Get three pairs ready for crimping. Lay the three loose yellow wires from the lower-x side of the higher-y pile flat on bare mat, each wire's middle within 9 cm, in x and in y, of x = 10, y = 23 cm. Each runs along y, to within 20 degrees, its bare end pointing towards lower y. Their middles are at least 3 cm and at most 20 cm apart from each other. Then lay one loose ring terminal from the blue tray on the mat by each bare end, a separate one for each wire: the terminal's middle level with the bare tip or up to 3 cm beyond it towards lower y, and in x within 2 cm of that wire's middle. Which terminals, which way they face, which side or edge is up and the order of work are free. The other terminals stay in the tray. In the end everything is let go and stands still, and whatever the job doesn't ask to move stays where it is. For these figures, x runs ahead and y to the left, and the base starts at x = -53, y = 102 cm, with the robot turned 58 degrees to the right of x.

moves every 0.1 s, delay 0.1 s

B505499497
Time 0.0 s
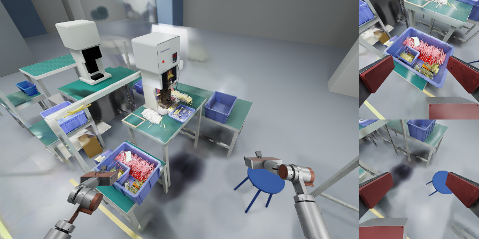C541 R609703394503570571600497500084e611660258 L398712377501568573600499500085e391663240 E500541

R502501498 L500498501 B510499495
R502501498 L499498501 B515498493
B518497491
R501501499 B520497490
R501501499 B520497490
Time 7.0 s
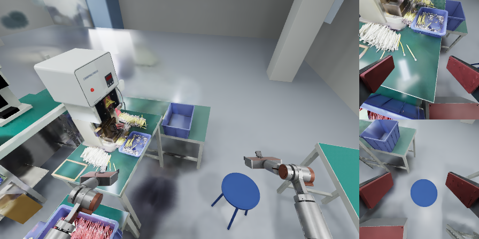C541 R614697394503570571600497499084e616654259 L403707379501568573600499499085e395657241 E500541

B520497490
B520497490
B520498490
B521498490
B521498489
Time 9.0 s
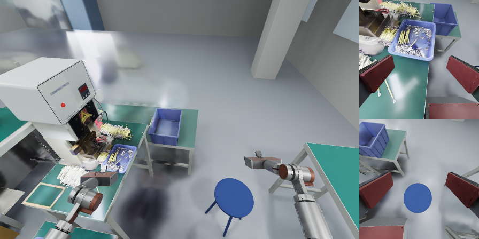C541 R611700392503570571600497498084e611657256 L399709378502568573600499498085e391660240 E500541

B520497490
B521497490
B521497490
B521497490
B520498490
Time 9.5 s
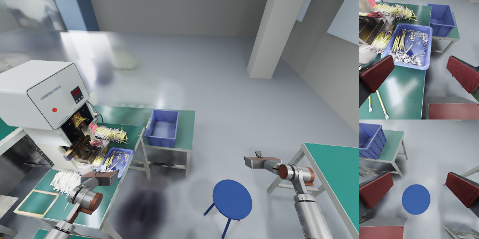C541 R612698392504570571600497498084e613655256 L401708378502568573600499498085e392658241 E500541

B520498490
B520498490
B520497490
B521497490
B521497490
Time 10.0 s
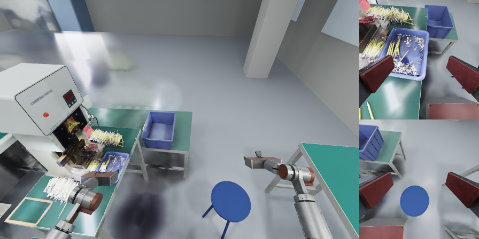C541 R613702388503570571600497499084e614659252 L401711372501568573600499499085e394662235 E500541

B521497490
B520498490
B520498490
B520498489
B520497489
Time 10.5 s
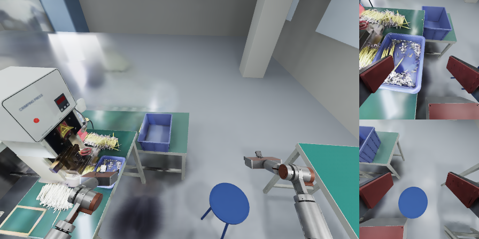C541 R612701390503570571600497499084e613658255 L401710375501568573600499499085e393661238 E500541

B520497490
B521497490
B521497490
B521498490
B520498490
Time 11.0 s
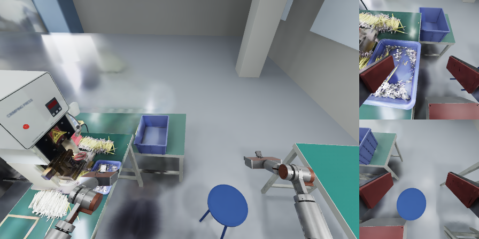C541 R611701389503570571600497499084e612658253 L399711374502568573600499498085e391661237 E500541

B520498490
B520498490
B520497490
B520497490
B516498493
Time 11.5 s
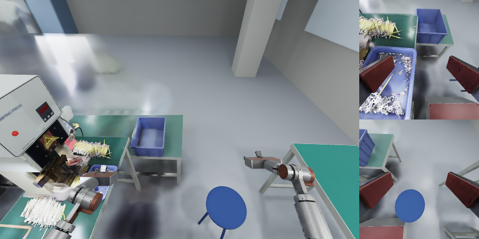C542 R612703387503570571600497499084e613660251 L400712372501568573600499499085e393663233 E500541

B511499495
B506500497
hold
hold
hold
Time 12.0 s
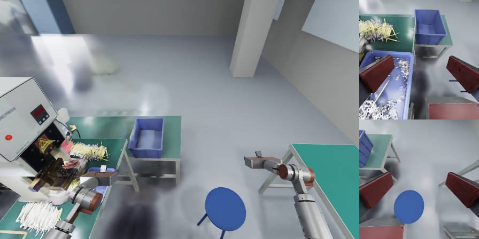C542 R611702388503570571600497500084e613659253 L400711372501568573600499499085e393662234 E500541

hold
L499497497500500500460
L497494493500500500460
L498496495500500500460
L500500498500500500466
L500500500500500500479
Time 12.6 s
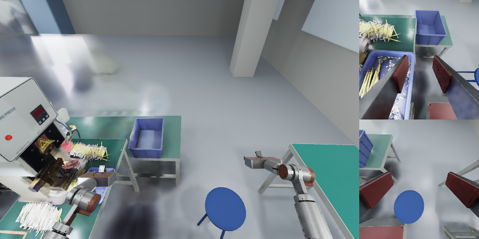C542 R611702388503570571600497500084e613659253 L399710370501568574600499500024e392662232 E500541

L500500500500500500492
hold
hold
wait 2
L495503498498499500500e499500501
L481512489494495499500e498500501
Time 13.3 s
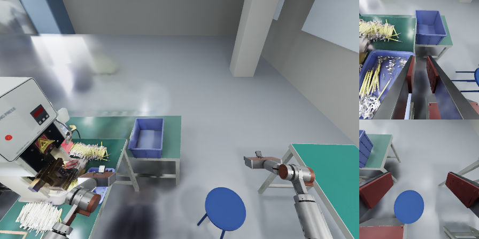C542 R611702388503570571600497500084e613659253 L398711370500569573600499500017e392662232 E500541

L464523478488489497500e497499500
L451531465483484495500e496499501
L445533453480481494500e495499500
L445533442477479493500e495499500
L451528434476478492500e495499501
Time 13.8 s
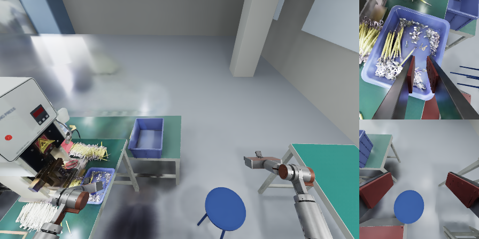C542 R611702388503570571600497500084e613659253 L371728343489591540593495535017e390661232 E500541

L460522431477478491500e495499500
L469515431478480490500e495499500
L479508437481482490500e496499500
L487503447484485492500e497499500
L493501460488489494500e498499500
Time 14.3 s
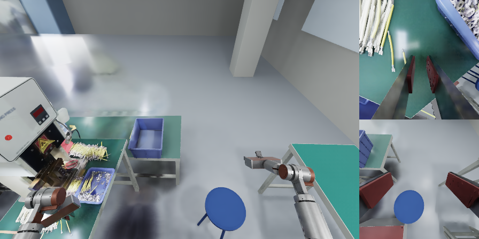C542 R611702388503570571600497500084e613659253 L358733311498600503576500565017e388660232 E500541

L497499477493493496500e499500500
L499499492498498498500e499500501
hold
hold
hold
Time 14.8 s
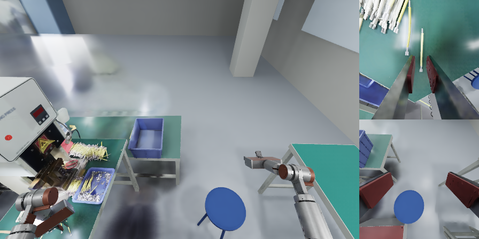C542 R611702388503570571600497500084e613659253 L358734307500600499573500568017e387660232 E500541

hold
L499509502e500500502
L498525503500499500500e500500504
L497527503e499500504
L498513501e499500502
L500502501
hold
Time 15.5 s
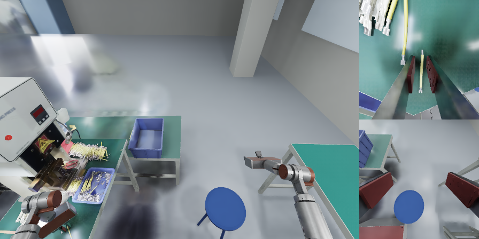C542 R611702388503570571600497500084e613659253 L357741307500600499573500568017e387660233 E500541

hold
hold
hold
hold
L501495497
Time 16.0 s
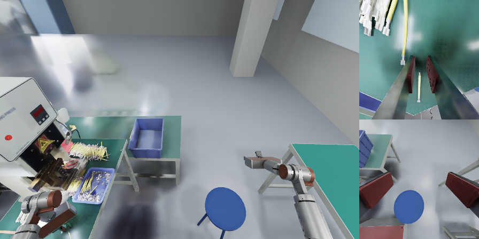C542 R611702388503570571600497500084e613659253 L357741308500600499573500568017e387660233 E500541

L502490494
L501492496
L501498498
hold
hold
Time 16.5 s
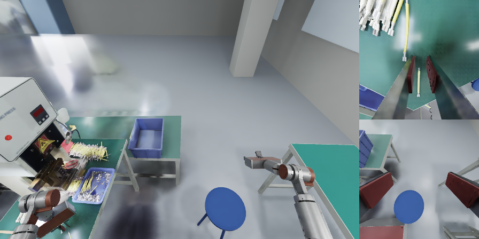C542 R611702388503570571600497500084e613659252 L358738307500600500573500568017e389660229 E500541

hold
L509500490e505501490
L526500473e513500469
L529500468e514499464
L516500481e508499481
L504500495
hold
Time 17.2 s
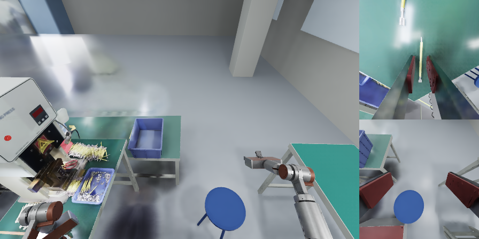C542 R611702388503570571600497500084e613659253 L366738296500600499573501569017e392660220 E500541

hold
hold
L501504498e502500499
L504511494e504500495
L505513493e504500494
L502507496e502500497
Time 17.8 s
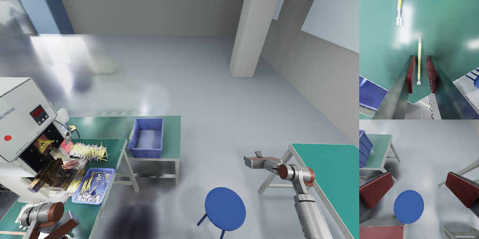C542 R611702388503570571600497500084e613659253 L367741296500600500573500569017e393660220 E500541

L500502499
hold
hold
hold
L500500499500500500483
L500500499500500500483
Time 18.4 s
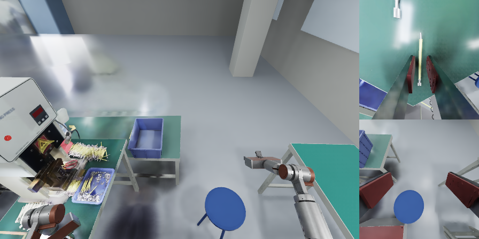C542 R611702388503570571600497500084e613659253 L367741296500600500573500569004e394660219 E500541

hold
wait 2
L499494500
L498488499
L497486499
L498490499
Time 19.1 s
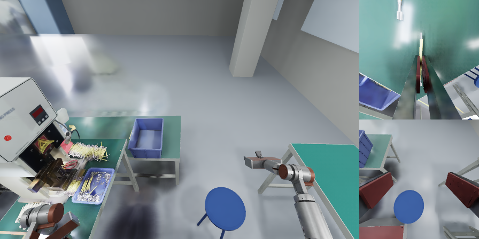C542 R611702388503570571600497500084e613659253 L367737296500600500573500569003e393660219 E500541

L499496500
hold
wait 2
L502500502500503500498e499500502
L507501508500511500498e496501504
L512503514500521500498e491501507
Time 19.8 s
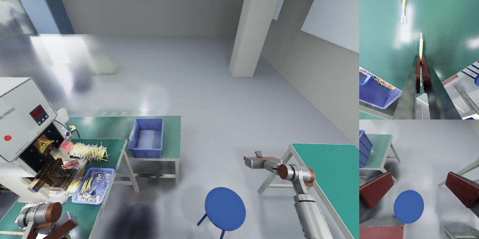C542 R611702388503570571600497500084e613659253 L368737296500600500578500563003e392660220 E500541

L517505518500528500498e487500509
L519505519500532500498e485500510
L520505516500534500498e485500510
L518505514500531501498e487500509
L514505510500524501498e490500507
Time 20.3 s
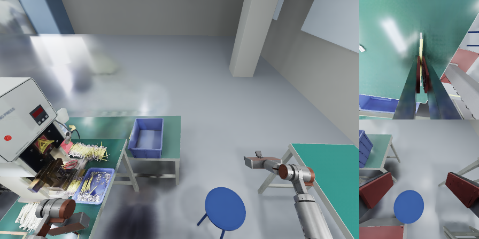C542 R611702388503570571600497500084e613659253 L378740304500600499600500510003e386660224 E500541

L509503505500514500498e494500504
L503501502500505500498e497500501
hold
hold
hold
